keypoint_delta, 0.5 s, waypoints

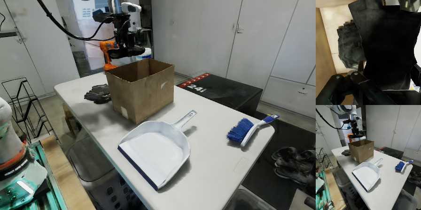R -158 193 761, 0 100 0, -63 0 78, 68. Camera 460, -2 54 84, 100 3 0

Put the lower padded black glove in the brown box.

R581566454481500535521500464
